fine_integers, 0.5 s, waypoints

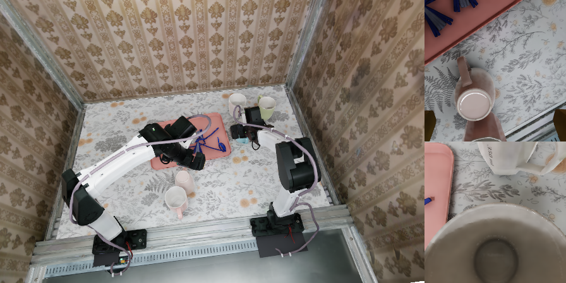R 422 -238 77, 64 10 -76, 14 -99 -1, 81. L 220 18 193, 17 -24 -95, -43 -89 15, 93. Camera -192 -49 961, 54 -4 -84, -10 -100 -2
42161,-23815,7734,-28843,-1936,-10633,8106,21982,1843,19293,28519,-6248,3272,9300

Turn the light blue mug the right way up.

41845,-24414,7139,-28974,-1941,-10551,4002,19735,4766,15098,30210,-7046,898,9262
